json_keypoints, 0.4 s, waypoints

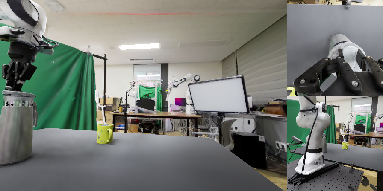R 343 211 262, -12 0 -99, -7 100 1, 32. Camera 54 -360 206, 96 27 8, 27 -96 1
{"arm": {"points": [357.9, 211.4, 381.2, 345.1, 185.4, 261.9, 341.6, 236.9, 262.2]}}

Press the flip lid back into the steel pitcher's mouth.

{"arm": {"points": [341.6, 210.1, 367.1, 341.0, 200.6, 247.0, 339.5, 220.6, 247.1]}}
